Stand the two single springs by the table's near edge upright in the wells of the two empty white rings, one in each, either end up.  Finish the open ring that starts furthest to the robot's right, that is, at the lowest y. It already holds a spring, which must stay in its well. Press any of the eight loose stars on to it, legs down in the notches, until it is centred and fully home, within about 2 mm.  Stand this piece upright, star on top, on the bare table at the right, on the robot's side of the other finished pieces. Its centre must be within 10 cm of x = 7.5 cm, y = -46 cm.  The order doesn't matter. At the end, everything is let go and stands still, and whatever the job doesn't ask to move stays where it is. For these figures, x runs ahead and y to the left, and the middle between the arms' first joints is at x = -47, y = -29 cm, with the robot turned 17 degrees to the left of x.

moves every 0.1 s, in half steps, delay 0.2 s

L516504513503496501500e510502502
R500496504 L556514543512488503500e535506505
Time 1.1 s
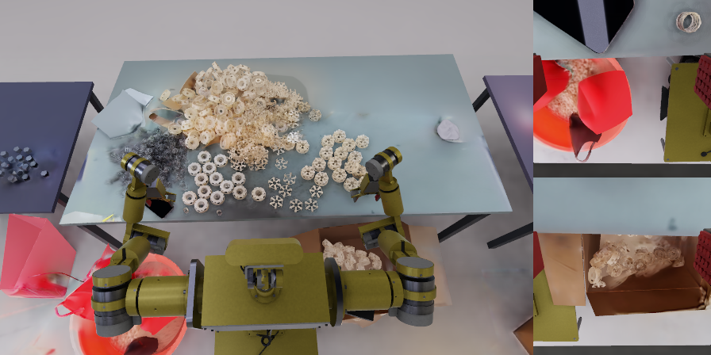C563 R607816385501600498600499505084e619786342 L392815380500600499600500498085e382786337

R500496504 L600518575524480505500e560510507
R499498503 L629510586532480504500e572510506
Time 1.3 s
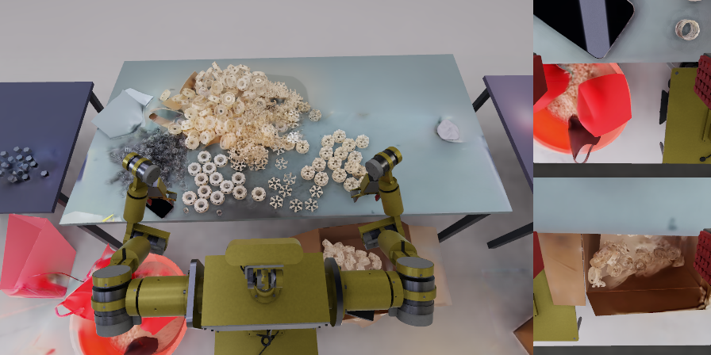C563 R607816385501600498600499505084e619786342 L395815383498600502600502502085e383786337

L627498576531484502500e568508506
L590496546522492499500e546504502
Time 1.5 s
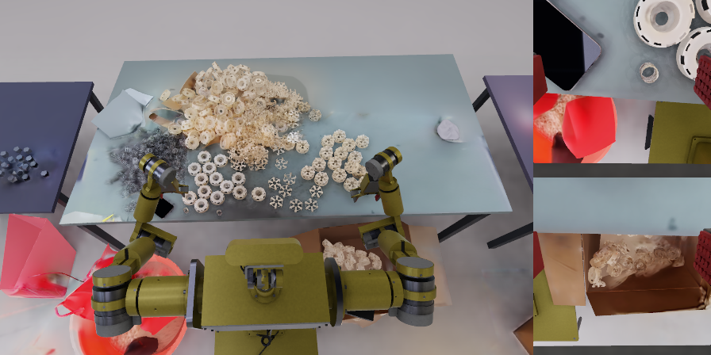C563 R607816385501600498600499505084e619786342 L407816393496599514599502510085e390786339

L537500515508498499500e519504498
L506504499
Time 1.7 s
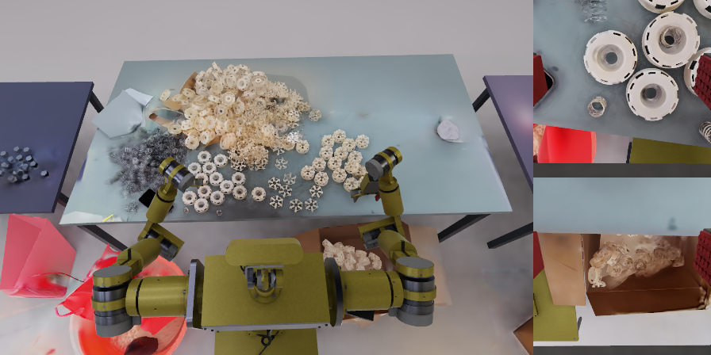C563 R607816385501600498600499505084e619786342 L420815401496597525599501515085e396787339

L500504496
L498504496
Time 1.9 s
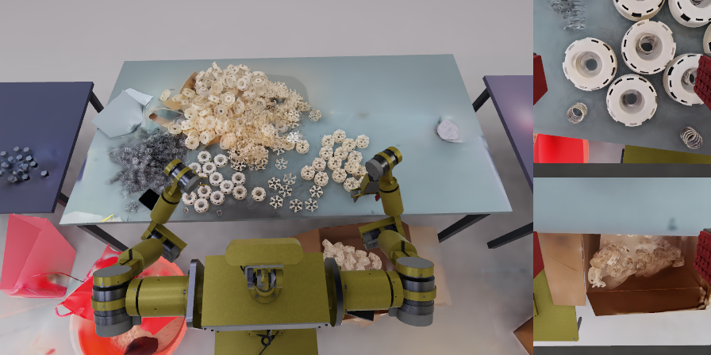C563 R607816385501600498600499505084e619786342 L423815402496596527599500515085e398787339

L499504498
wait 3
L518510492495500498500e503498501
L565536470485502496500e511498504
L605562440475504493500e517498504
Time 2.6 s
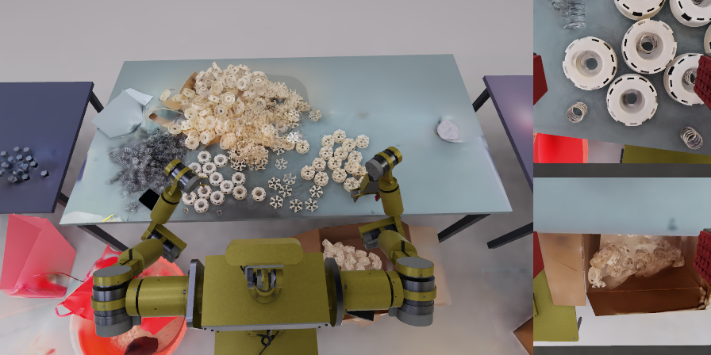C563 R607816385501600498600499505084e619786342 L423816401496597526599500516085e398787339

L614572416469502494500e520498502
L595566413471500499500e519498505
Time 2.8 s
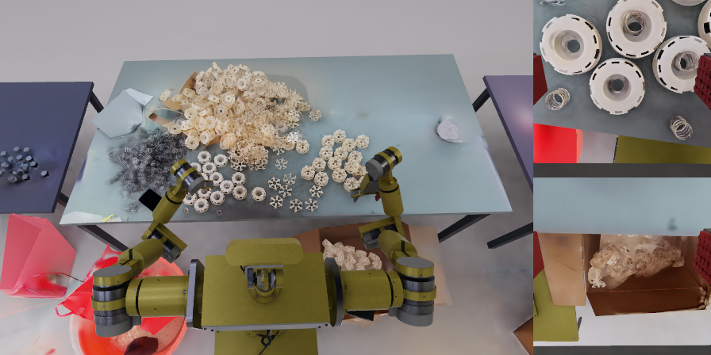C563 R607816385501600498600499505084e619786342 L431821397498598519599499516085e399787339

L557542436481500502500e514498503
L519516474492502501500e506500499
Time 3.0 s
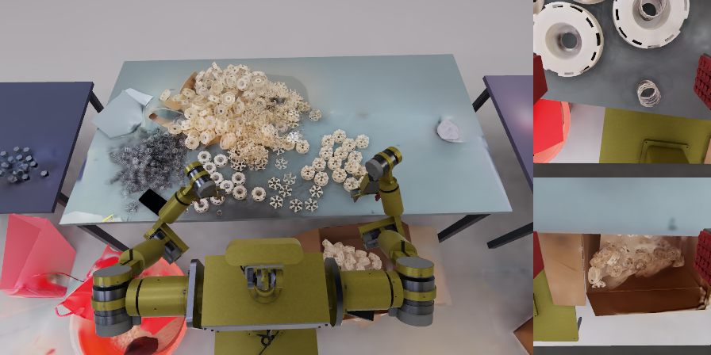C563 R607816385501600498600499505084e619786342 L443829388500600507599499517085e401787340

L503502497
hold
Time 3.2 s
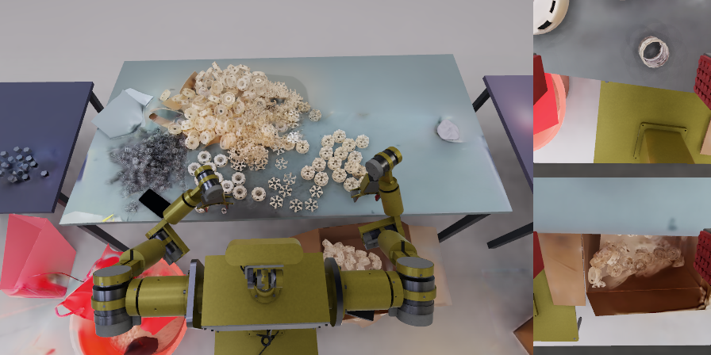C563 R607816385501600498600499505084e619786342 L448832382499600501599500516085e403787340

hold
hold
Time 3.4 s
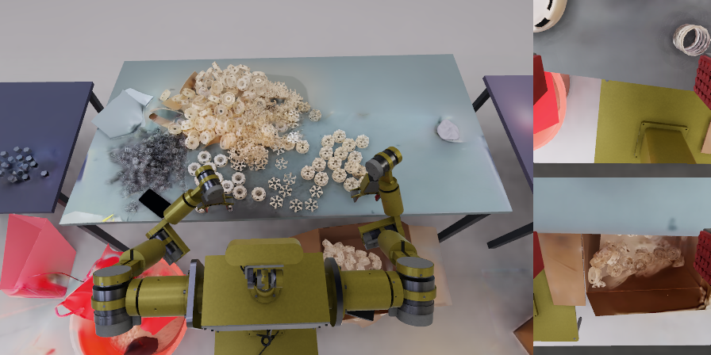C563 R607816385501600498600499505084e619786342 L448833382499600501599501516085e403787340

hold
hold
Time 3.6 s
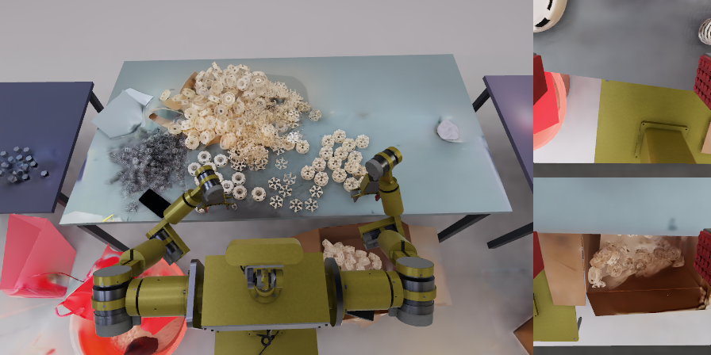C563 R607816385501600498600499505084e619786342 L448833382499600501599501516085e403787340

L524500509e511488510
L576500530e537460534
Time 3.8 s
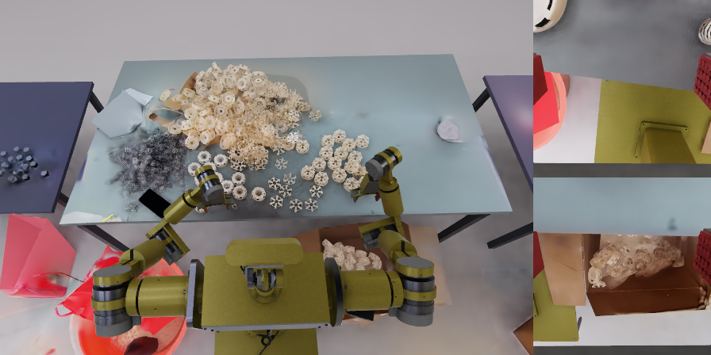C563 R607816385501600498600499505084e619786342 L448833382499600501599501516085e403787340

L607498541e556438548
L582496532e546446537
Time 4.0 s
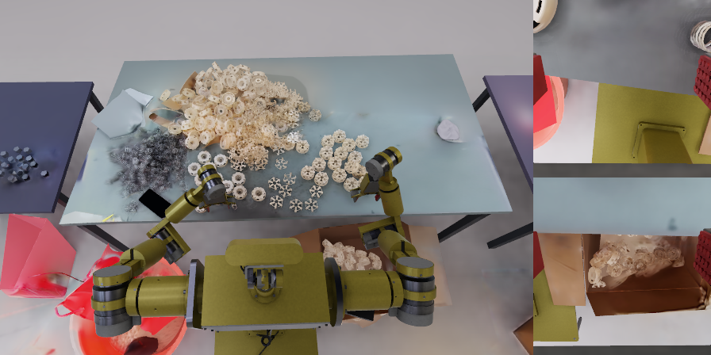C563 R607816385501600498600499505084e619786342 L453833384499600501599500516085e405785342

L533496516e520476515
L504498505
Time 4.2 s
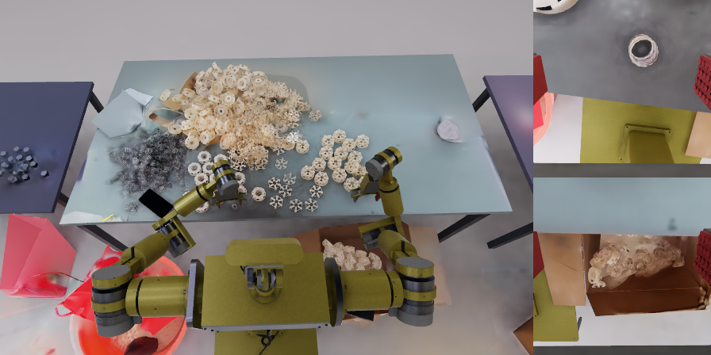C563 R607816385501600498600499505084e619786342 L464833388500600501599500516085e410779346

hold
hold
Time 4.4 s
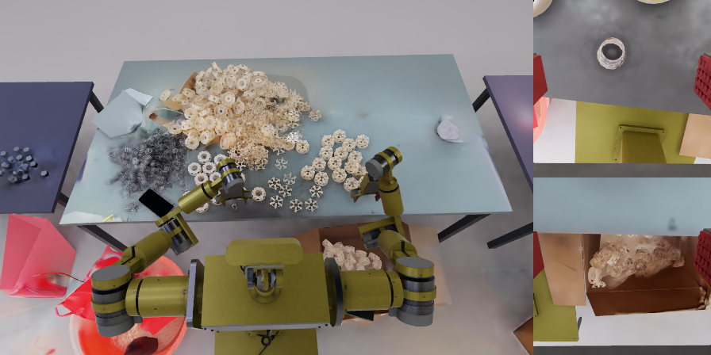C563 R607816385501600498600499505084e619786342 L468833389500600501599500515085e413777348

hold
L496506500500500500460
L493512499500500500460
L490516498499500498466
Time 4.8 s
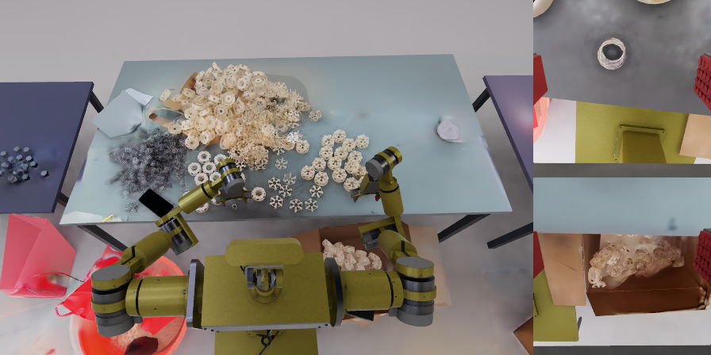C563 R607816385501600498600499505084e619786342 L467833389500600501599500516080e413777348

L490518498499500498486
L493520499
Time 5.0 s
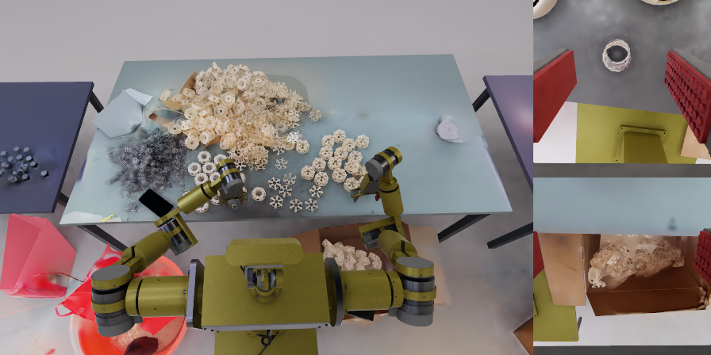C563 R607816385501600498600499505084e619786342 L466834389500600501599500515047e412777347

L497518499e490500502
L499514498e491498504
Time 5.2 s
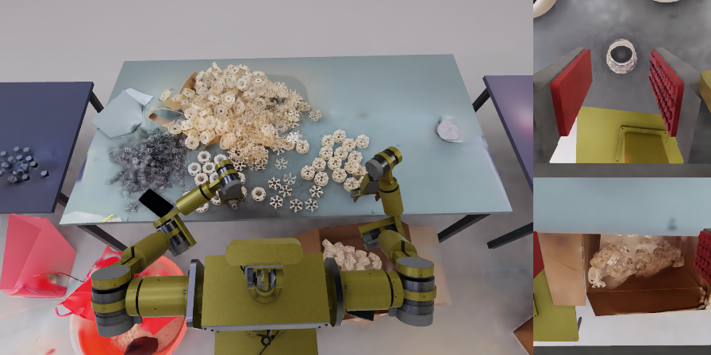C563 R607816385501600498600499505084e619786342 L466836388501600501599499515038e410778347

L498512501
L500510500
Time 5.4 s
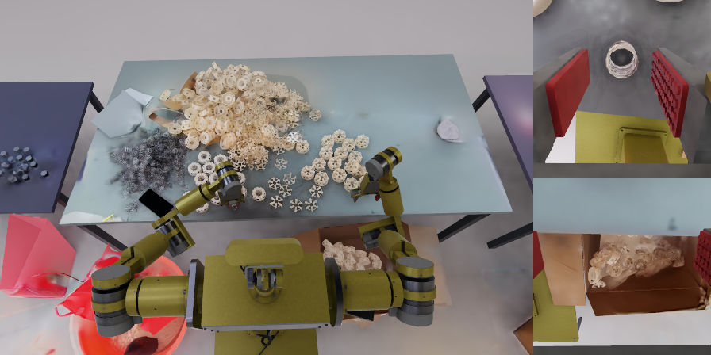C563 R607816385501600498600499505084e619786342 L466838388501600501599499515040e409779346

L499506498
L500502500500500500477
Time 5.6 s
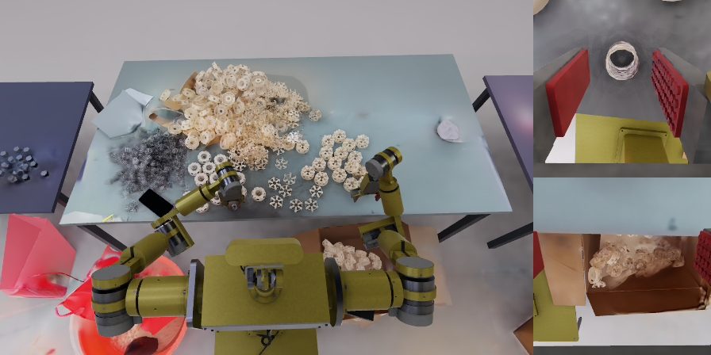C563 R607816385501600498600499505084e619786342 L466839388501600501599499515040e409779347

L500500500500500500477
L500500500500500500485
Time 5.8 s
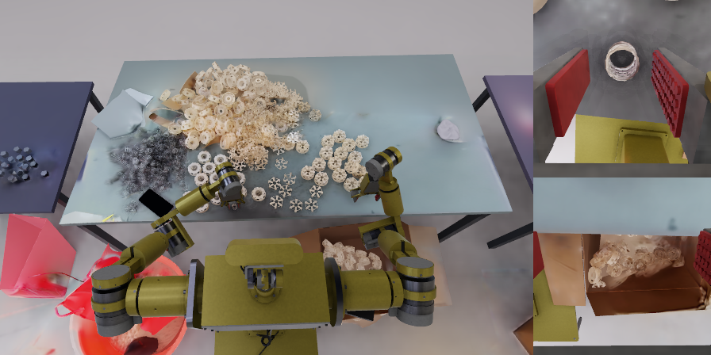C563 R607816385501600498600499505084e619786342 L466839388501600501599499515036e409779346

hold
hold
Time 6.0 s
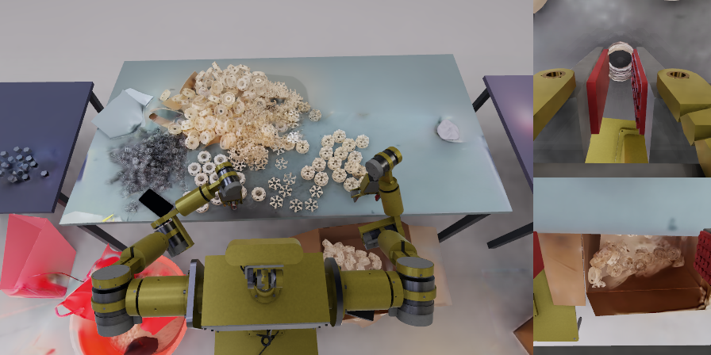C563 R607816385501600498600499505084e619786342 L466839388501600501599499515015e409779346

hold
hold
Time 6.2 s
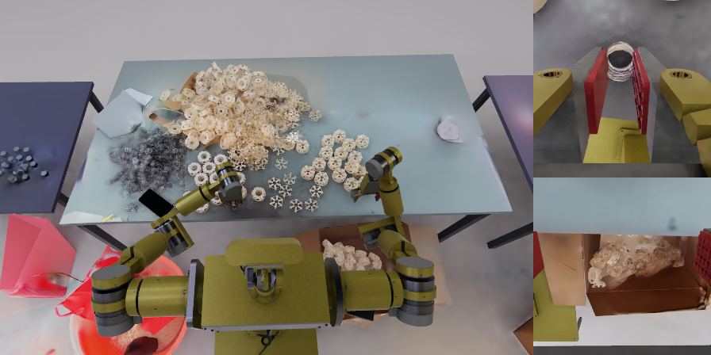C563 R607816385501600498600499505084e619786342 L466839388501600501599499515016e409779346

L500488500
L498478501
L500462500
L500450500
